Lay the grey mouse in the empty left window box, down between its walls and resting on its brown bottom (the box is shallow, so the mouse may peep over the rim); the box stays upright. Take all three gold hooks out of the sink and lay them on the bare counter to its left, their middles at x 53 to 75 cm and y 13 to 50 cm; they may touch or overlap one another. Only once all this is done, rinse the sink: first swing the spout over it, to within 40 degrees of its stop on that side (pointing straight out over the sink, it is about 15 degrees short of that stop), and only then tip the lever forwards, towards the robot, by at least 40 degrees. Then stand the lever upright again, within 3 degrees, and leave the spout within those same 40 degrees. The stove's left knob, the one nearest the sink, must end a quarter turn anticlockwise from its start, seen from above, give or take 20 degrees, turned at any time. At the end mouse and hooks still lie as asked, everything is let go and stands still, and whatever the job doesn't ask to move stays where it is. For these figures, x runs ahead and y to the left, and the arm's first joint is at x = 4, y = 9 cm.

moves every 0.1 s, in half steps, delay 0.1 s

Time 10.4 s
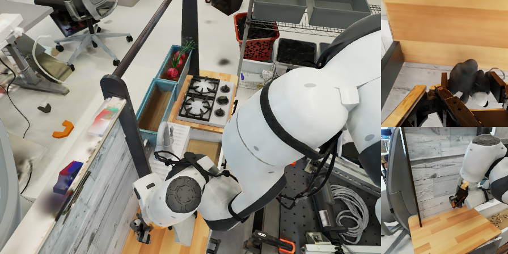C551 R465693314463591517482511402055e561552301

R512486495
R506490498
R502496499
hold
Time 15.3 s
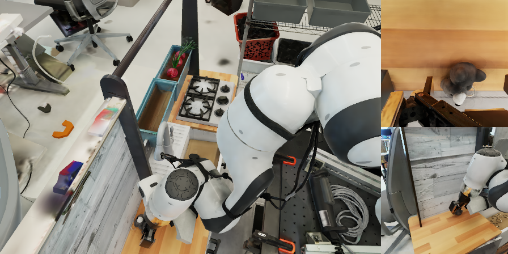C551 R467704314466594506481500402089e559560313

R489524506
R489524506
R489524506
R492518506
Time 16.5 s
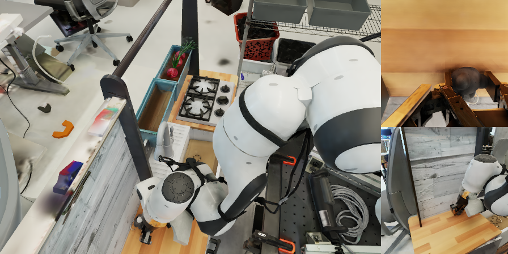C551 R465709315466594506480500402045e558565314

R501502502500500500460
R500502500500500500460
R500500500500500500460
hold
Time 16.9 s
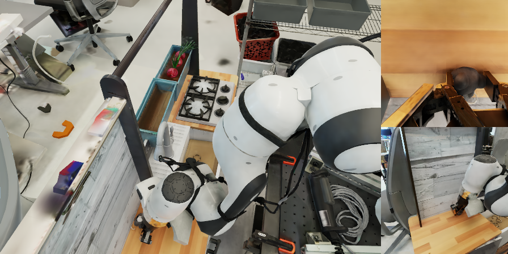C551 R465709315466594507480500402043e558566314

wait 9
R502484499
R506466498
R510442497
R516418497
R530400496
R541392497
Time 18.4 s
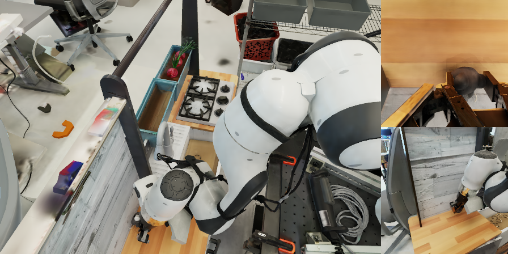C551 R463704315465593506480499402043e559562314

R544416497
R541442497
R537468498
R532484497
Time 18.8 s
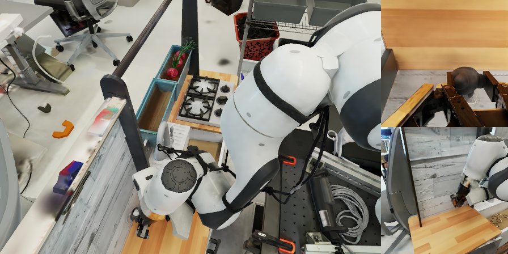C551 R465694314465593507480500402043e561553314

R526490500
R520488499
R516486500
R510486500
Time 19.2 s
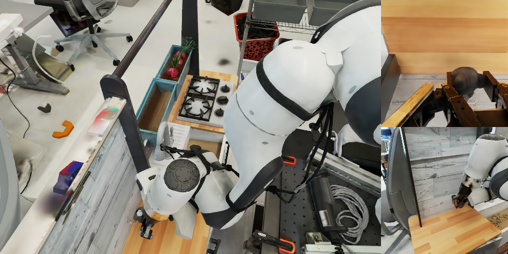C551 R468693314466594507480500402042e562551314

R506490501
R501496502
hold
R497504500
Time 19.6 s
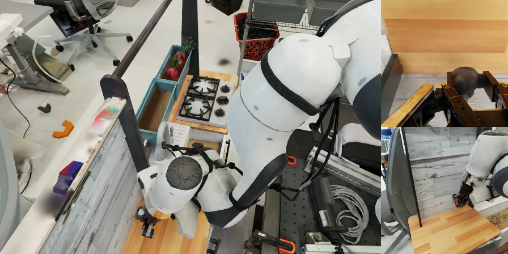C551 R469691314467594506480500402042e563549314

R497504500
R497504500
R496504501
R496504501
R496504501
R496504501
R496504501
R496504501
R496504501
R496504501
R494504499
R494504499
R496502498
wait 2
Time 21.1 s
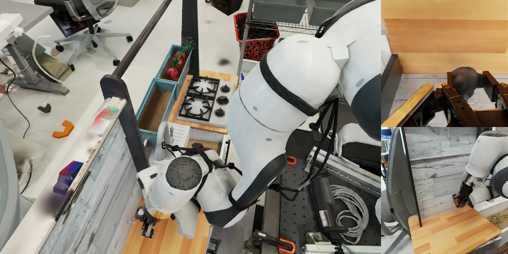C551 R469692314467594507480500402042e563549314

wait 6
R514488517
R529476535
R544462557500502500490
R559448571
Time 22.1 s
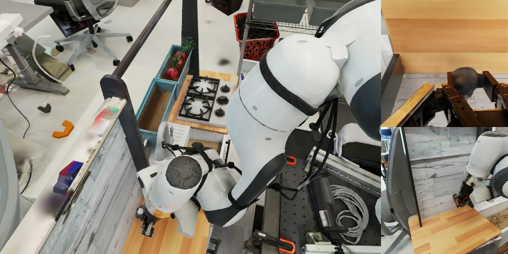C551 R469692316467594507480500402041e563548315

R568438579
R561444558
R563442557499500498490
R562444555
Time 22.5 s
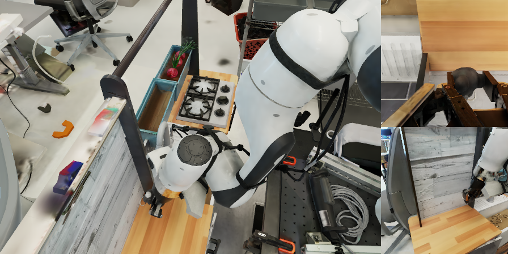C551 R474687327466594508478500402041e567543320

R564440561
R556448549
R556446555499500498490
R556448558
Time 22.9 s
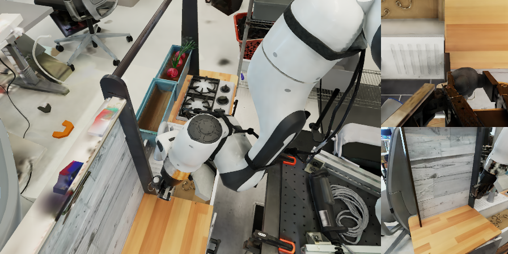C551 R480681337467594509477501403041e571537326

R556446565
R550452554
R550452560
R549452566
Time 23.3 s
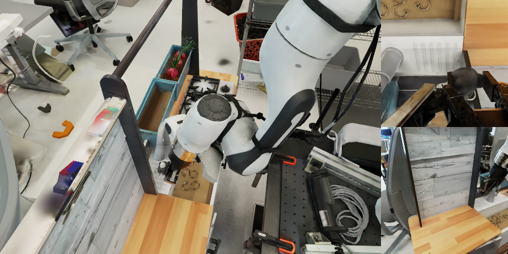C551 R485676347467594508477500403041e577533332

R550452573499500496490
R545458561
R544458565
R541460565
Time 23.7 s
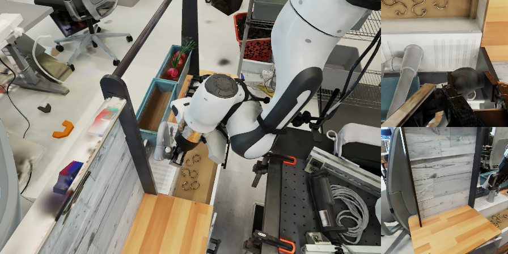C551 R489672358466594508476500403041e583530340

R542458572
R537464560
R535464564
R534464566
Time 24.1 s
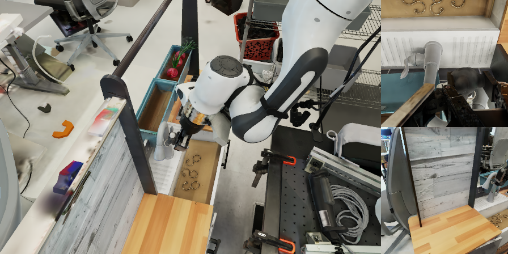C551 R492667369466594508477500403041e590529347

R534462573
R528466562
R526466566
R523466569497502497490
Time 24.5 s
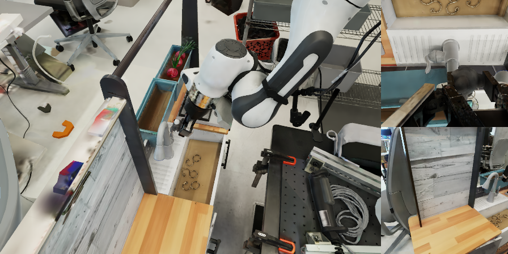C551 R495664380467594508476500403041e596528352

R523462577
R518468563
R505472566
R491478567498500501490
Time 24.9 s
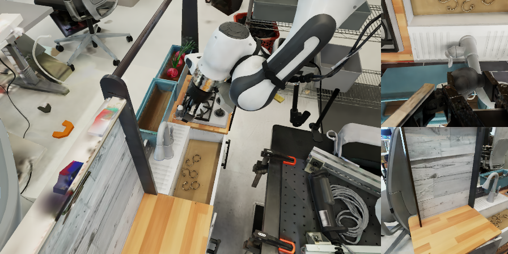C551 R498659392467594509475501403041e601528356

R479480575
R479488559
R459496554497500505490
R441502549496500508490
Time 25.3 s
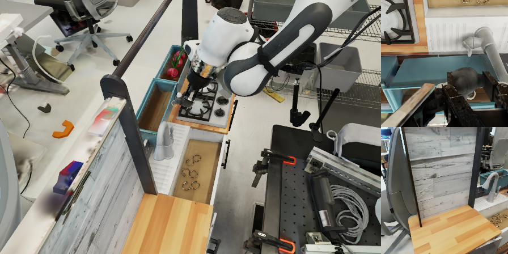C551 R496655402466594511475502403041e603529359

R426504551496498511490
R434506539496498508490
R425510538496498508490
R418512536498500510490
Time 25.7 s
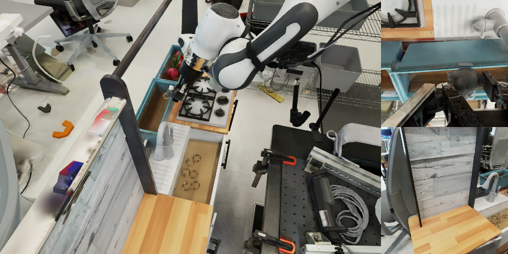C551 R488655410462592511475502403041e601536363

R406512537499500511490
R421512527499498508490
R426532527499498506490
R432548528499498506490
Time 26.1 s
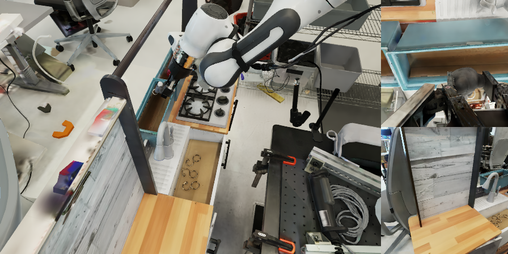C551 R478656415457589512475501403041e597544366

R447568523
R458584519
R471590511
R476586509
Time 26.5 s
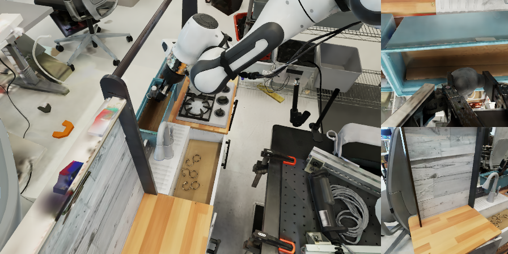C551 R472664417456589511475500403041e592553367

R479568507
R481552508
R482530507
R485512507
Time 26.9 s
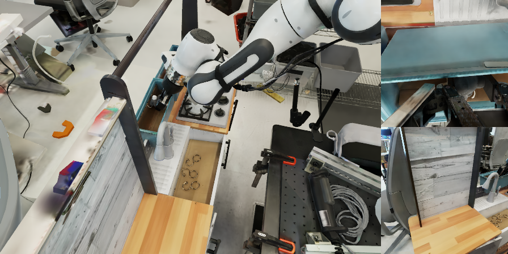C551 R471675417456589510475499403041e590562368

R487502506
R488498505
R490496503503500503533
R491498502503500503533
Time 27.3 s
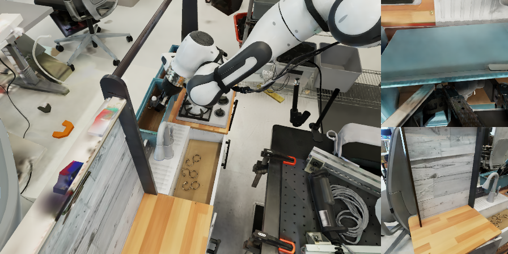C551 R470676418456589511475499403041e589563368

R494484499501500502533
R500470497501500502524
R509444498500500500515
R520420496500500500506
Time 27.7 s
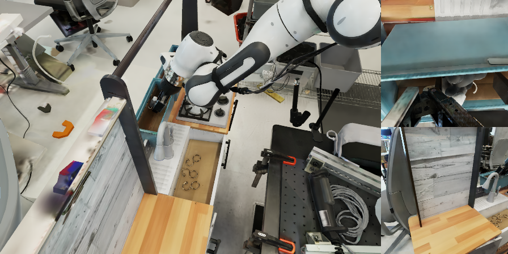C551 R469675418454588511475500403068e588563367

R529404491
R538398484
R540426480496498495500
R541456477495498494500
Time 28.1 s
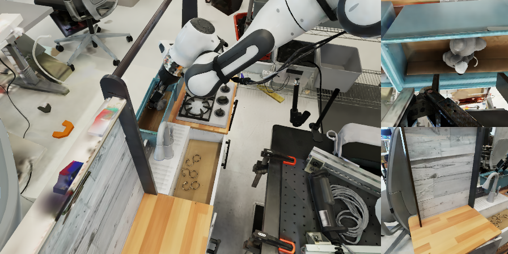C551 R468663420452587514475502403074e590556366

R539482475494498492500
R534496475494498492500
R531498477494498492500
R527496480494500492500
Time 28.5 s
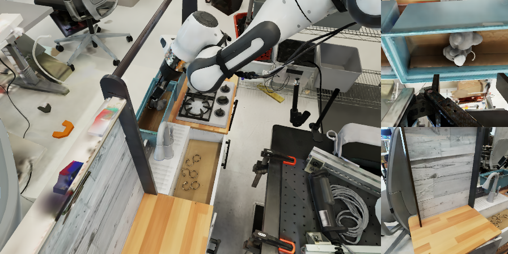C551 R469660420452587514475502403074e591552366

R524492485495500494500
R517492489
R511494491
R505498496
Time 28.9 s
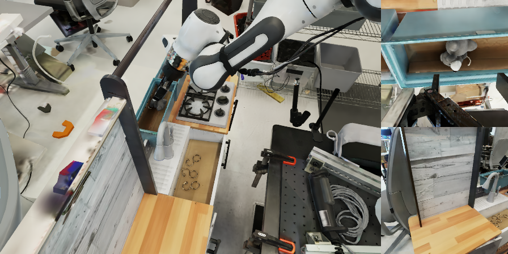C551 R472659418455588512475500403074e593549366

hold
R496504501
R495504504
R495502504
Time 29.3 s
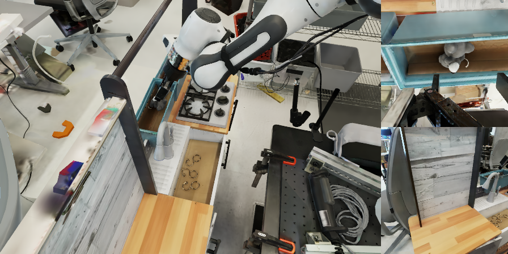C551 R473659417455589511475500403074e593548366

R495502504
R495502504
R495502504
R495502504
R495502504
R495502504
R495502504
R495502504
R495502504
R494504502
R496504501
R497502500
hold
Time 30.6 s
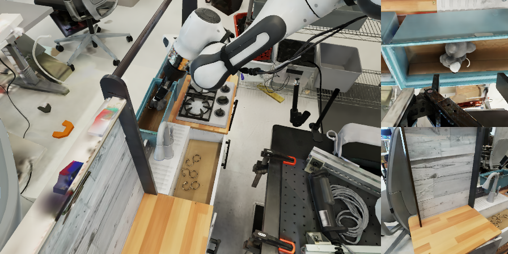C551 R473659418455589511475500403074e593549366

hold
R496498498
hold
hold
hold
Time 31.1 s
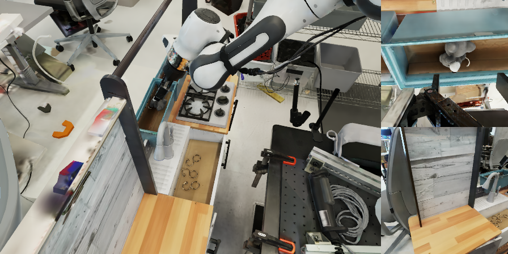C551 R473659417455589511475500403074e593549366

hold
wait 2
R525498505496512498500
R548496507493524498500
R576494510489538493500
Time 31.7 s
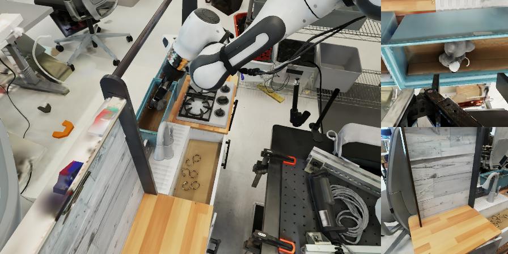C551 R473659417455589511474499403074e593549366

R597490508488546492500
R608488504487550490500
R611486502487552490500
R611492499485552489500
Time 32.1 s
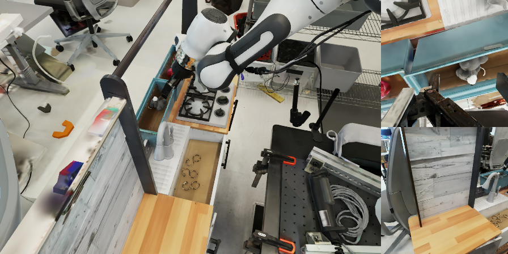C551 R483661421460591515452493413074e594544364

R609498500485554489500
R605508501484554490460
R601516502484554490460
R598524505483554488460
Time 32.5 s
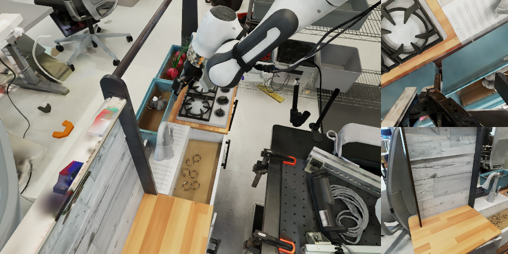C551 R495662425468593518430489429065e595539361

R595530505483554488462
R590536506481554487472
R588538505481552487481
R584542508481552487491
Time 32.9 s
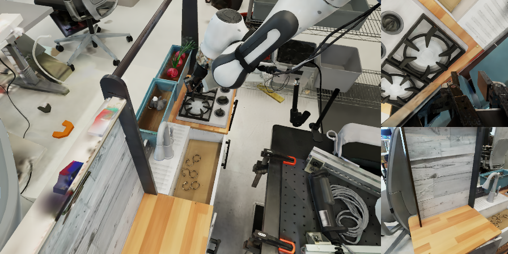C551 R506667428476595518413487452026e594538360

R580548509481552487500
R577554511480554488500
R573560512480554488500
R568564516481554490500
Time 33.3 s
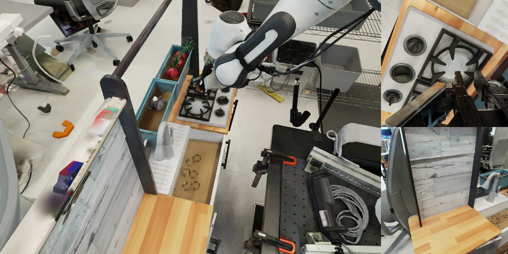C551 R517673431485598516403489478021e593539360

R566564520481554490500
R563566520481554490500
R561566520481552490500
R541550512485538492500
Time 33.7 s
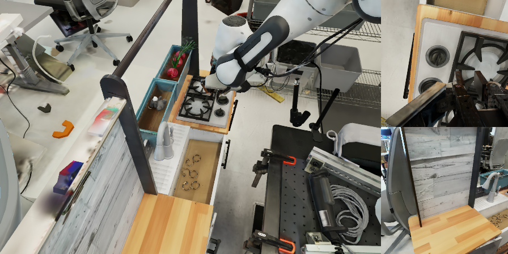C551 R527681435492599511401491506021e592543361

R532550507485532492500
R524550501486530493500
R523550499486528493500
R521548501486526493500
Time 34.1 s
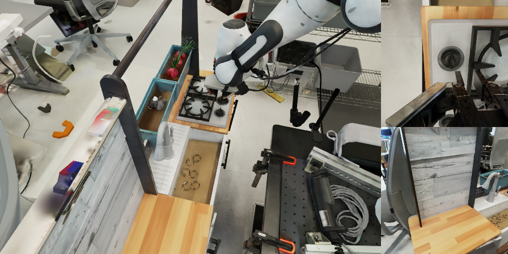C551 R531687437495600507402494521021e591547363

R517536499491518495500
R513532497491514495500
R511528494491512495500
R511528491491512495500
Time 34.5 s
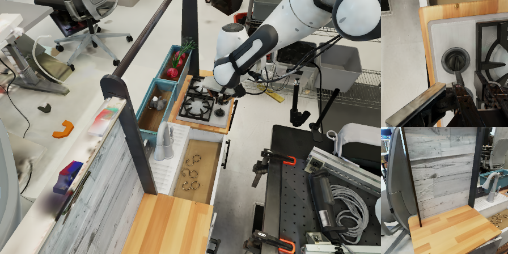C551 R532692438497600504405496532021e590552365

R511528491492512494500
R512530493493512495500
R512530493493512495500
R512524493492508496500
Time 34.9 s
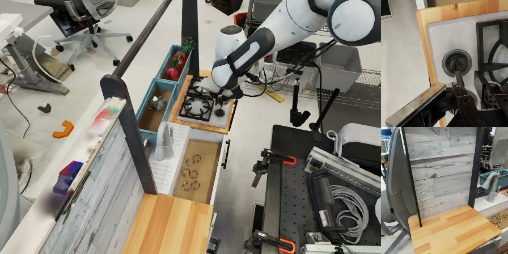C551 R532695438498600503407497537021e589555365

R512518493492506496500
R512512493493504495500
R512510493493504495500
R514508491495502497500
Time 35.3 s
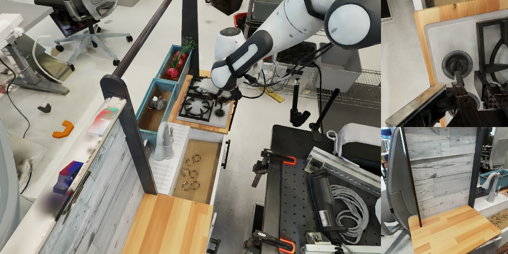C551 R532697439498600503408498539021e588556365

R512508490495502497500
R511508491
R508506494
R505502496
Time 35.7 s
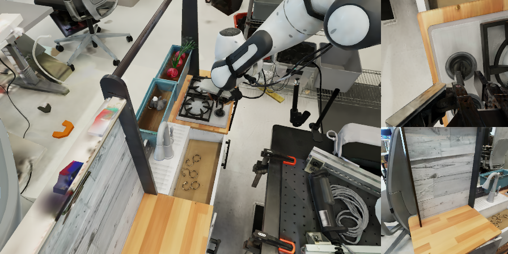C551 R533697438500600501408500540021e588557366

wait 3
R500504500
R499510498
R499516498
R497522500
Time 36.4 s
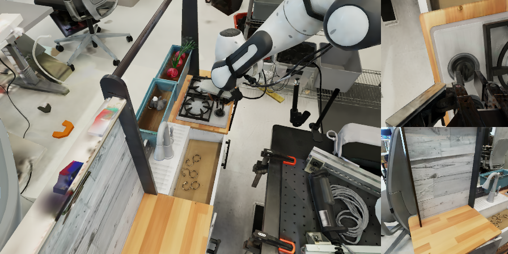C551 R534698437500600500408500540021e588557366

R496522501
R495522504
R495518504
R495516504
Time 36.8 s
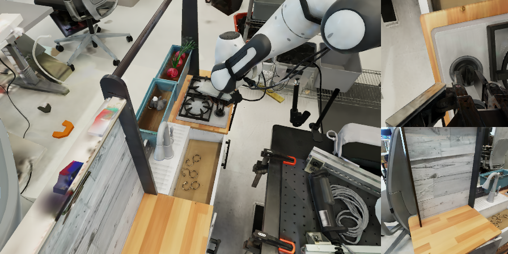C551 R534701437501600499408501540022e588559366

R495514504
R495512504
R495508504
R494506505
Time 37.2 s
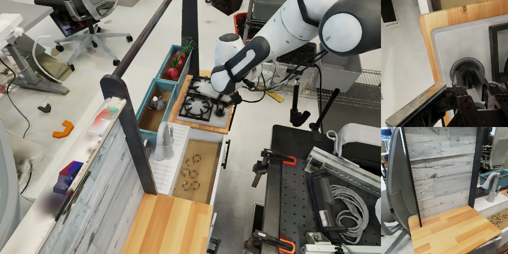C551 R534702437501600499408501540022e588560366

R494504505501500502478
R495504504501500502478
R497504503501498502482
R500504500501498502492
